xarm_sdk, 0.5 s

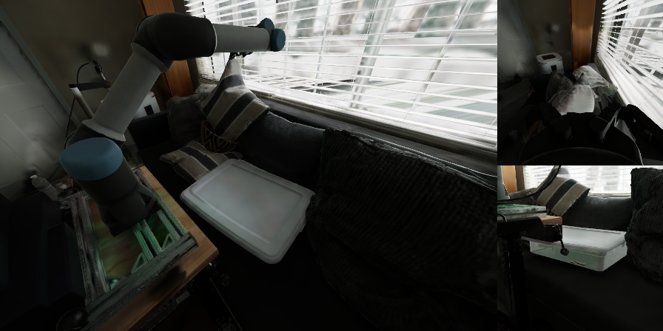R 835 374 795, 9 90 -42, 100 -9 2, 85. Camera 40 -546 905, 53 59 -61, 72 -70 -6
arm.set_servo_cartesian([834.8, 374.2, 794.7, 177.2, -65.0, 87.1])
arm.set_gripper_position(850)

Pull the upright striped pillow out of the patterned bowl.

arm.set_servo_cartesian([836.6, 382.5, 788.4, 174.6, -66.1, 91.0])
